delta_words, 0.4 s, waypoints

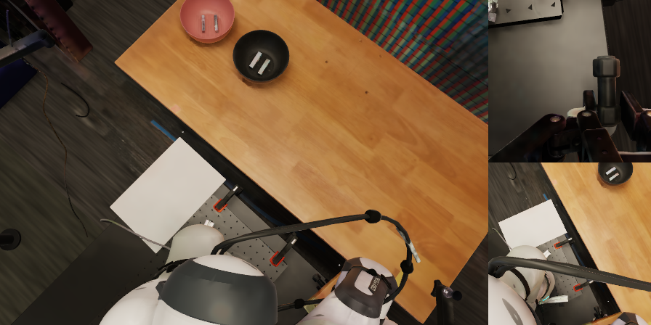R 212 942 -140, -18 95 23, 77 -1 63, 21. Camera 1006, 0 98 20, 100 0 0

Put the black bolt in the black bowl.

R left 41 up 27 away 164 tipnear 1 ccw 26 tipright 7 close 21
